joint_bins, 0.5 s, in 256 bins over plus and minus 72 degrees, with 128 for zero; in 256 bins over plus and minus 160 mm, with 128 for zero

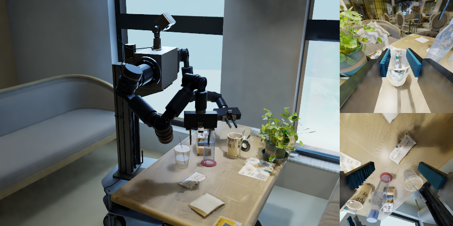R joints 154 -67 42 104 71 -124 -43, 436 -369 213, 0 0 -100, -95 -32 0, 82. L joints -97 -89 141 -100 -23 31 17, 549 -1 172, 47 -84 -28, -87 -49 0, 29. Torso joints 530. Base. Camera 772 -1794 899, -31 89 -34, 95 33 0

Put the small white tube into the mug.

128 128 128 128 128 128 128 229 133 139 125 103 130 141 122 76 128 128 128 128
